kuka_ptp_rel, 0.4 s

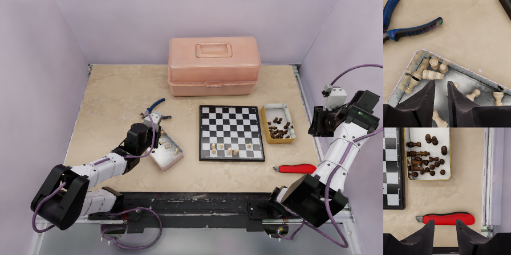R joints -38 70 74 -65 -21 -33, 235 -431 225, 57 0 -82, 0 -100 0, 28. L joints -28 70 22 20 -5 -2, 301 157 76, 80 -33 -50, -39 -92 -1, 17. Camera -162 13 956, 49 0 -87, -1 -100 0

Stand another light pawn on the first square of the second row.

R: GRIP(28.9)
L: PTP_REL {A1 0.12, A2 8.57, A3 0.15, A4 8.46, A5 -0.11, A6 0.03}
L: GRIP(15.7)
